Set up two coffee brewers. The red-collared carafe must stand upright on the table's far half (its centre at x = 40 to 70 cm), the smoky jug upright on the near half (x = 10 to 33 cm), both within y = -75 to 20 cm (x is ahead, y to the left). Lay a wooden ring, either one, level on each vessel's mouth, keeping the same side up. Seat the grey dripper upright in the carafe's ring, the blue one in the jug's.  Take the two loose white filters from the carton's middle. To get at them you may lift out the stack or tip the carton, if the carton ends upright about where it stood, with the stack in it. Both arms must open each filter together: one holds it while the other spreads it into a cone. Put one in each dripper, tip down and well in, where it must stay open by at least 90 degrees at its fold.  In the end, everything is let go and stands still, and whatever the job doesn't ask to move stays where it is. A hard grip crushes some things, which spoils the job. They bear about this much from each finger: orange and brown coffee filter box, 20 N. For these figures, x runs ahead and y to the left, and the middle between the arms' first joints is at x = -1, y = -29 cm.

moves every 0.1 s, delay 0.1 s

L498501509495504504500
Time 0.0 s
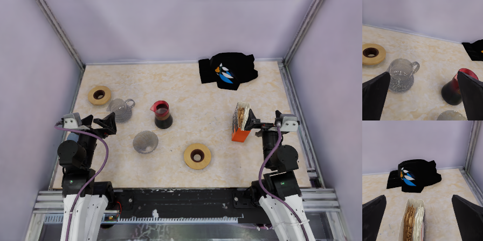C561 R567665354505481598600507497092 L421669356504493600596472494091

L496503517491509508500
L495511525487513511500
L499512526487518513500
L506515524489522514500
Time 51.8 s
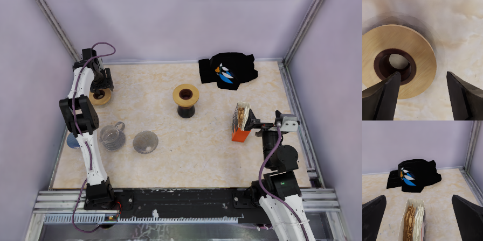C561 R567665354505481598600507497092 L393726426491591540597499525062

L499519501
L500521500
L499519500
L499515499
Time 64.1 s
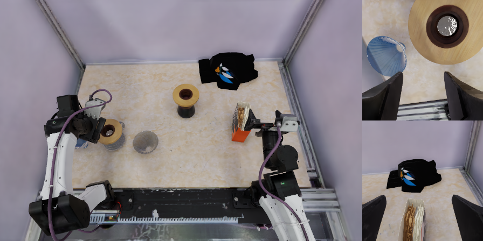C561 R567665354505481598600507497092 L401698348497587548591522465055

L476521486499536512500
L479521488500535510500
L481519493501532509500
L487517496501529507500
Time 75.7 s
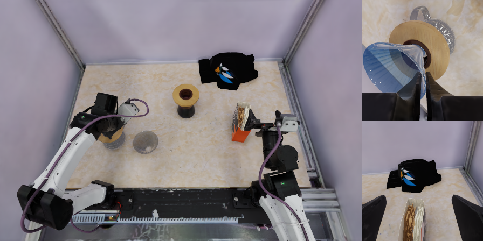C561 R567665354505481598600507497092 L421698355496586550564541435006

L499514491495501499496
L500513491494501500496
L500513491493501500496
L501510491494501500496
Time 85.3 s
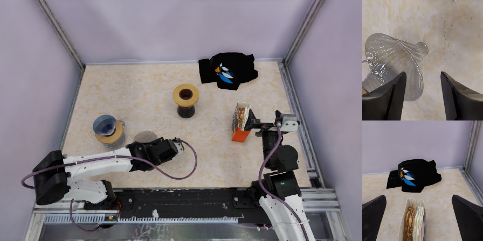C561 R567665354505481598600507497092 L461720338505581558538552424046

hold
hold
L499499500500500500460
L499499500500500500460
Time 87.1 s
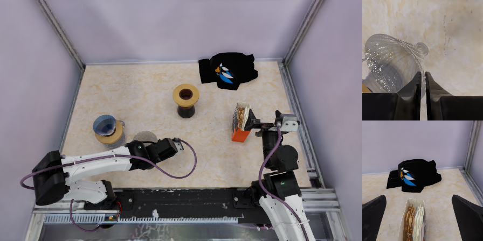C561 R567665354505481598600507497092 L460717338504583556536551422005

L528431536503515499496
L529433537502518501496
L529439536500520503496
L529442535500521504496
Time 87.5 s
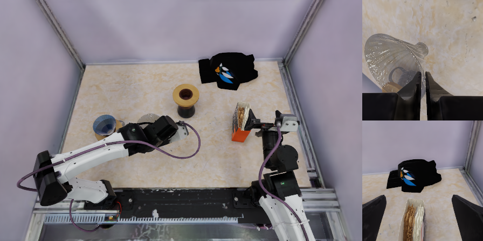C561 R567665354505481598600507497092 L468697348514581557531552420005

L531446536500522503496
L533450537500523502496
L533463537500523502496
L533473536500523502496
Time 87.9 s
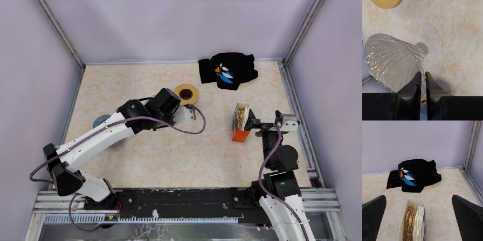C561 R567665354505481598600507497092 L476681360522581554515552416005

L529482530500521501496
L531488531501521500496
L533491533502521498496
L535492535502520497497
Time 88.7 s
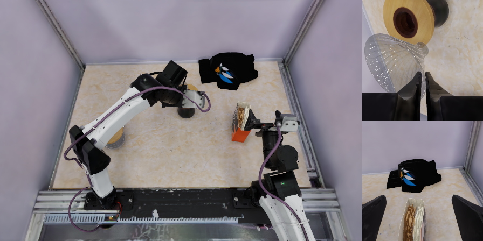C561 R567665354505481598600507497092 L488680378534584542486548413005

L523490521504510495496
L520492517503509496496
L519490515503508496496
L518488514503507495496
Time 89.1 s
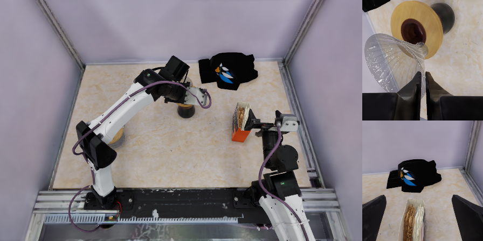C561 R567665354505481598600507497092 L492681382537584539480548415005

L517489513503507495496
L516490512503506495497
L516490512503506496496
L515489510503505496496
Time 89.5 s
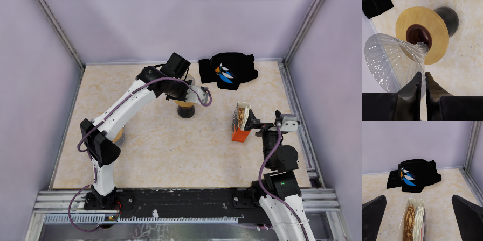C561 R567665354505481598600507497092 L494681385539584537476548416005

L513489508503504496497
L511489505503503495497
L510488505503502495496
L510488505503502495497
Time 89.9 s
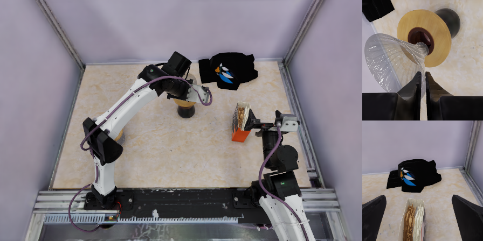C561 R567665354505481598600507497092 L495681386540584536474548416005

L510488505503502495497
L509489505503502496497
L507492505503501496497
L505496504502500498497
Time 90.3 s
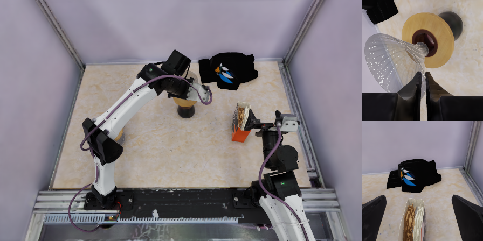C561 R567665354505481598600507497092 L496679386542583537474550417005

L504499503
L502500502
L502500502
hold
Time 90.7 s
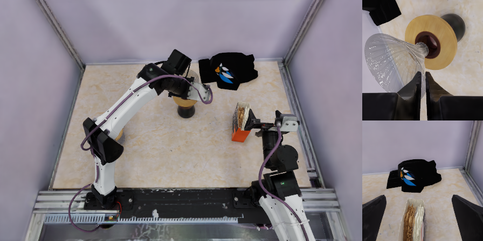C561 R567665354505481598600507497092 L497679387543582537474551418005

hold
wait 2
L499509500498500500497
L498517501497500500496
L499519501496500500497
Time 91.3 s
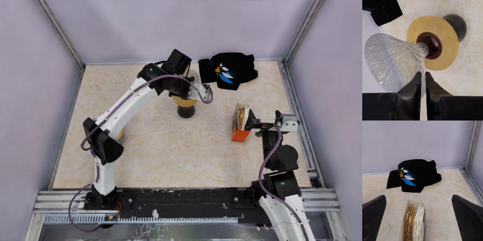C561 R567665354505481598600507497092 L497678388544581538475552418005

L497525500495500501497
L497524498496500501497
L498525497496500501497
L497521496496500501497
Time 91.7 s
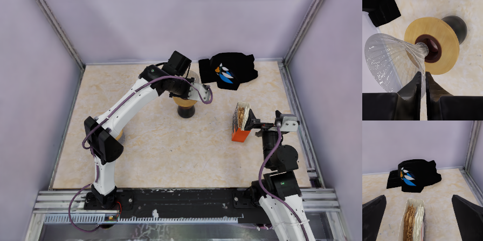C561 R567665354505481598600507497092 L498683389544582537475551417005

L497515496
L497513496
L496513496
L496514495
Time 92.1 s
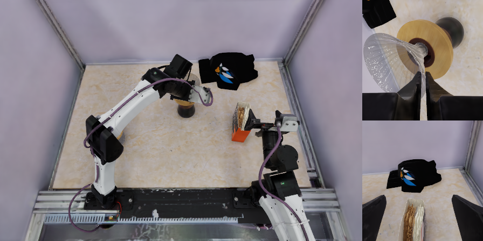C561 R567665354505481598600507497092 L498687389544582536475550417005

L493516493497500501497
L492516491496500502497
L490515490495500503497
L490514489495500503497
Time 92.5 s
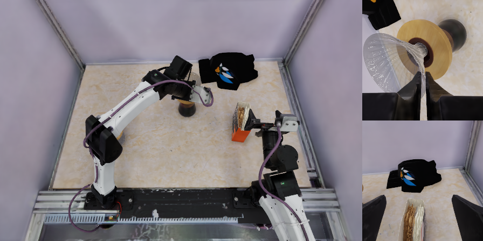C561 R567665354505481598600507497092 L499687390546580539476553419005

L490514489494500503497
L490514489494500503497
L489514488494500504497
L490514488494500504497
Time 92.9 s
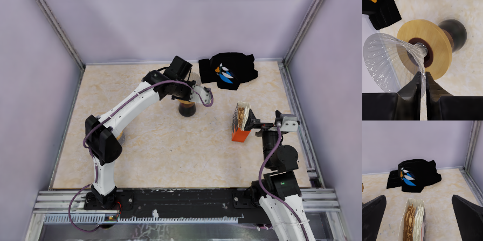C561 R567665354505481598600507497092 L499687391546580539476553419005

L491513489494500504497
L495504494497500501497
L497500496
L497500496
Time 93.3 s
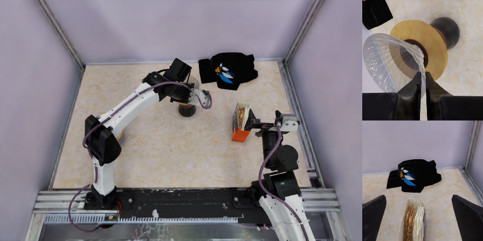C561 R567665354505481598600507497092 L498691389544582536475550417005

L498501496
L498501497
L498501497
L499501498
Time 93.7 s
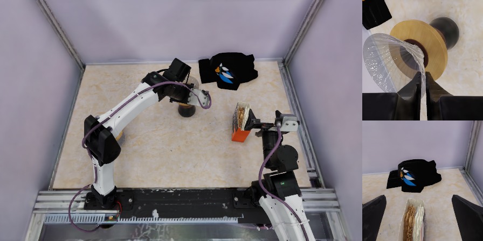C561 R567665354505481598600507497092 L497691388544582535475549417005

hold
hold
hold
R497509504493501500460 L501501500500500500519
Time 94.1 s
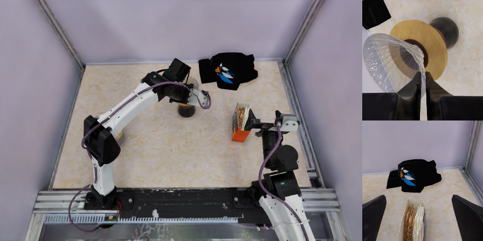C561 R567665354505481598600507497092 L497691388544583535475549416005

R495518507485502501460 L500501500500500500519
R492525510478503501460 L500500500500500500516
R494528511474505501460 L503496503
R497528509474507501460 L498483500503500498500
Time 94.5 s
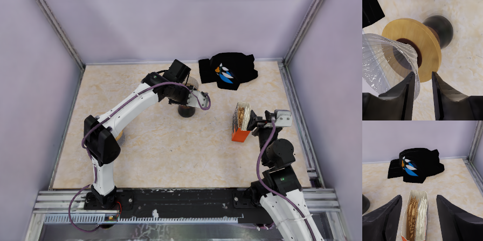C561 R564670357503494600600506497041 L496692386542584533474546415022

R499529508474508502474 L492472494503500498500
R498530507474508502494 L487463489501499498500
R497529506475508502500 L484457485500498497500
R496528506475508502500 L485460485497494495500
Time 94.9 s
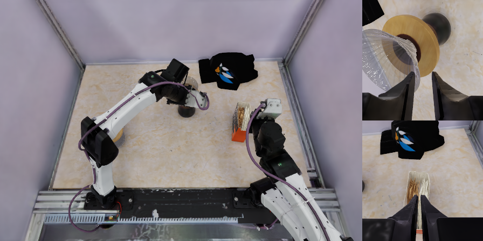C561 R561679361507521598600504492006 L494688384542585532474545415022

R496528505475507502500 L488468485493491494500
R497526505475507502500 L492478484489487492500
R496526504476507502500 L495484485486484491500
R497526504478507503500 L497490484483482490500
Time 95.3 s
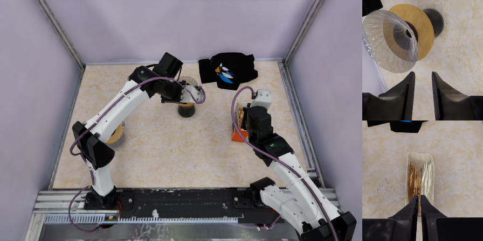C561 R559688364512545588599501487006 L490680379543585530484540410022

R498526504480506503500 L498490485482481489500
R504527505486504503500 L500492487482480489500
R507524507492503503500 L501495488481480489500
R506514505497502503500 L502496490480480490500
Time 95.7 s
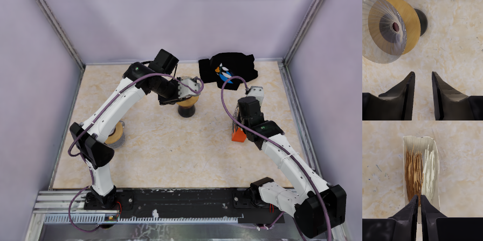C561 R559698366516562577598497482006 L487678374546586524505524403022

R502509503 L503497492480480490500
R499506501 L503498494479480490500
R499505500 L503502494478480491500
R500505499 L504503494478480492500
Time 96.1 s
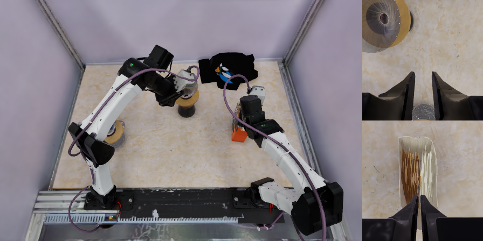C561 R559699368515564576598499481006 L486676371550585518526505403022

R500505499 L505502495478480492500
R501505499 L505501495479480492500
R501503500 L504500496478480492500
L504499497478480492500
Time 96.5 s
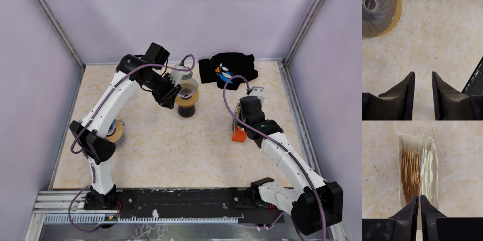C561 R560701367515564575598499481006 L485676369552584511544484412022

L505499498478481492500
L505500498478481492500
L505500498478481492500
L505499499478481493500
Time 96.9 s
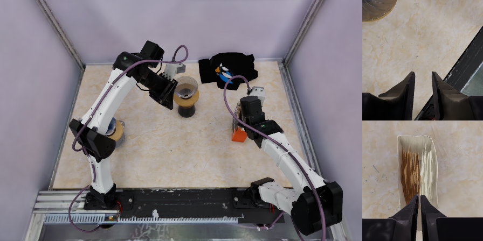C561 R560701368515564575598499481006 L484676367556583505559464428022

L504501500477482493500
L504502500477482494500
L504502501477482493500
L504501501477482494500
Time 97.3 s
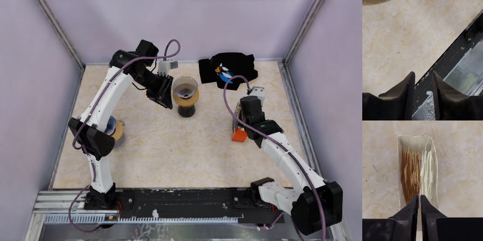C561 R560701368515564575598499481006 L483675366561580500569448450022

L504502500476482494500
L503504500475482494500
L503506500474483494500
L503505501474483494500
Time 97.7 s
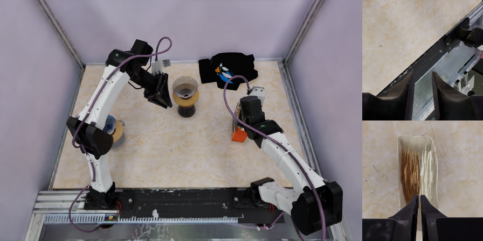C561 R560701368515564575598499481006 L483674366565576496573436475022

L504501503475483494500
L504501503475483494500
L503502503475483494500
L502503504474483495500
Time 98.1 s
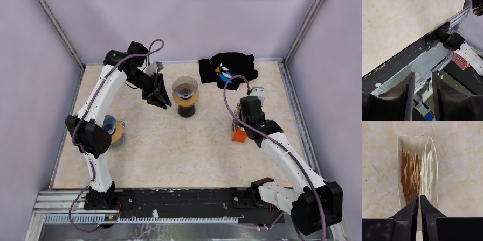C561 R560701368515564575598500481006 L482674366570571491572431504022

L502501506475483494500
L503497508476484493500
L503499508476484493500
L503498510476484493500
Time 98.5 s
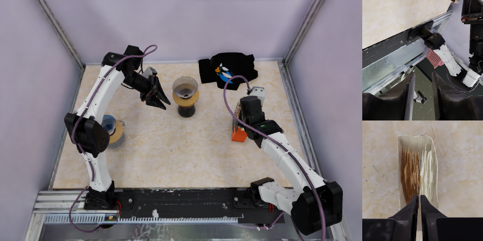C561 R560701368515564575598500481006 L481674367574566487566433534022

L503499511476484494500
L503498512476485494500
L502498513476485493500
L503500510481489494500
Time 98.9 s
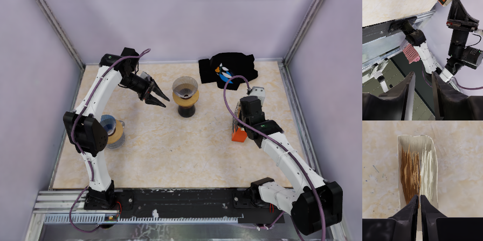C561 R560701368515564575598500481006 L480673369578560486556441558022

L502502511481489494500
L503501512480489494500
L503501510484491495500
L502501508489494496500
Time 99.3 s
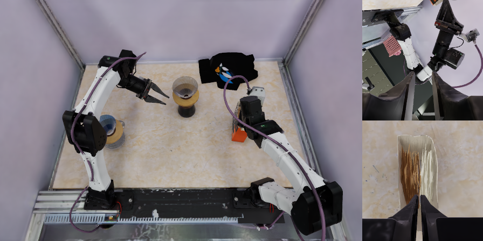C561 R560701368515564575598500481006 L480672371582555485546451574022

L503503506494497497500
L503502505497499497500
L503503504499500497500
L502502504
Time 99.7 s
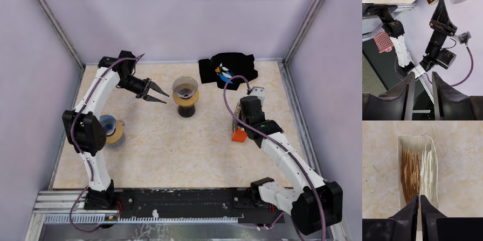C561 R560701368515564575598500481006 L480672372583553486542455579022

L502503503
L501503503
L501504502
L500505502
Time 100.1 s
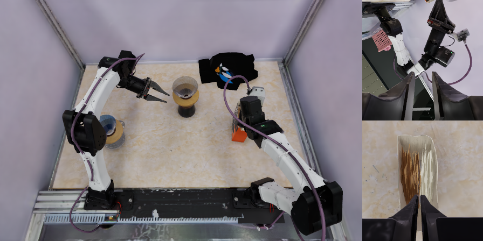C561 R560701368515564575598500481006 L481672372585551486541454579022

L500503501
hold
hold
hold
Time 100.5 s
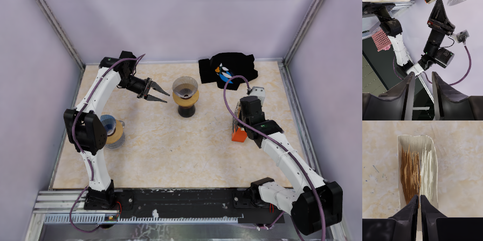C561 R560701368515564575598500481006 L481673373585551485541455579022

R501507499
R502514499
R501513500
R500510502
R499505506503499501500
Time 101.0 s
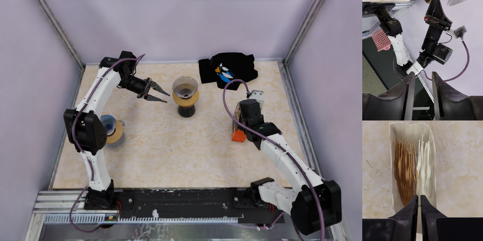C561 R560706366516566573598498480006 L481673373585551485541455579022

R499506505503499501500
R499504505
R499500508503499500500
R500498510
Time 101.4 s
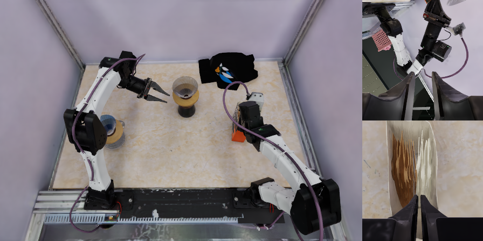C561 R561708366516566574598499480006 L481673373585551485541454579022

R501498512
R501497512
R500495510502498500500
R499493508503498500500
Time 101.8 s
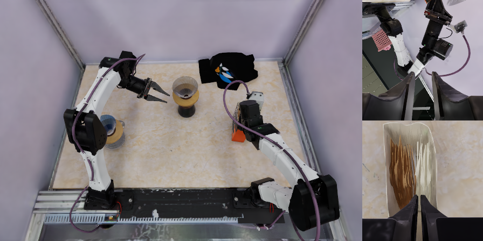C561 R561710368517566573598499479006 L481673373585551485541454579022

R498492507503498500500
R498491507503498499500
R498491507503498499500
R498491506503498499500
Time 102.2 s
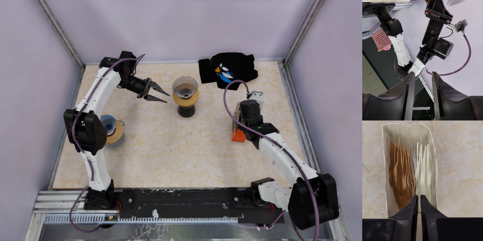C561 R561710368516566573598499479006 L481673373585551485541454579022

R498491506503498499500
R498492506503498500500
R499492505
R499493504
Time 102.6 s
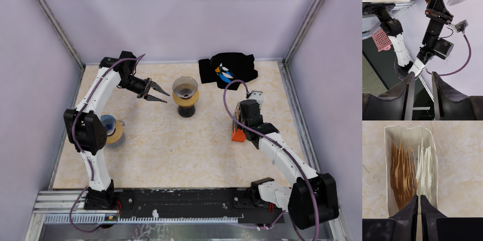C561 R561710369516565574598499480006 L481673373585551485541454579022

R499494503
R500496502
R500498501
R501499500
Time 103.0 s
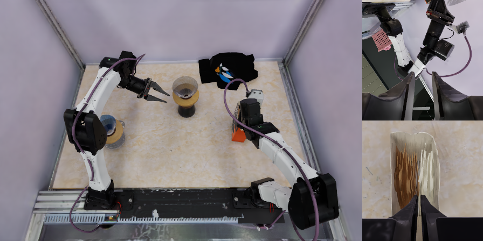C561 R561708370515564575598499481006 L481673373585551485541454579022

hold
R502498501
R502498503
R502498505
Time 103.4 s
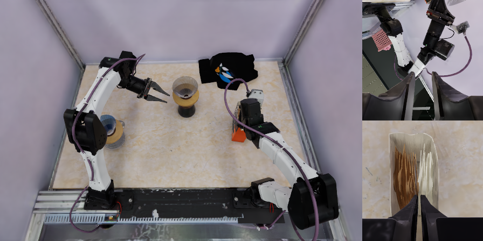C561 R561708370515564575598500481006 L481673373585551485541454579022

R501499506
R500501505
R500503503
R500504501
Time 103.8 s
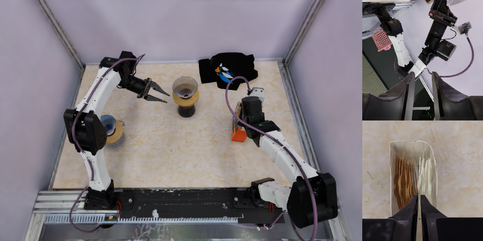C561 R562707372515563576598500481006 L481673373585551485541454579022

R500504500
R500503500
R500504500
R500504500
R500503500
hold
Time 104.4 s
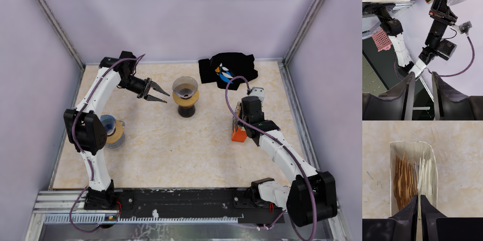C561 R562707372515564575598500481006 L481673373585551485541455579022

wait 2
R501501501
R501501504
R501501506
R501501507
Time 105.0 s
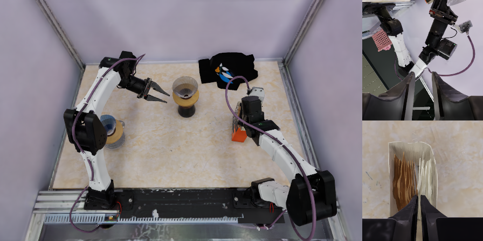C561 R562708373515564575598499481006 L481673373585551485541455579022

R500498506
R500499503
hold
hold
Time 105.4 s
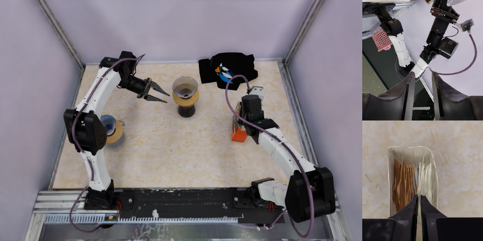C561 R562708374515564575598500481006 L481673373585551485541455579022

hold
R499498498500500500507
R498498495500500500507
R496498495500500500505
R494498495
R495498495
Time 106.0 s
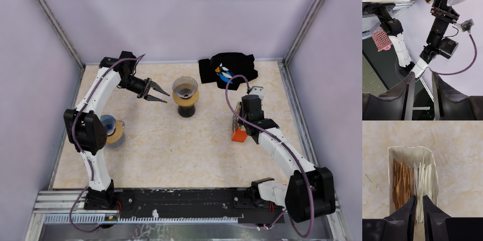C561 R562708374515564575598500481011 L481673373585551485541455579022

R496498495
R499499495
R500499495
R500499495
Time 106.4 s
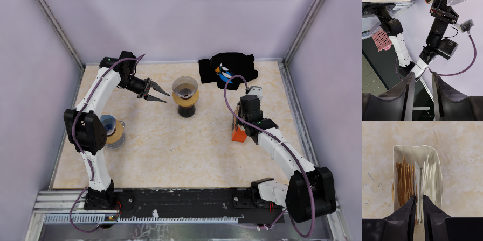C561 R561708374514564576598499482011 L481673373585551485541455579022

R500499495
R501499495
R502500496
R502501497
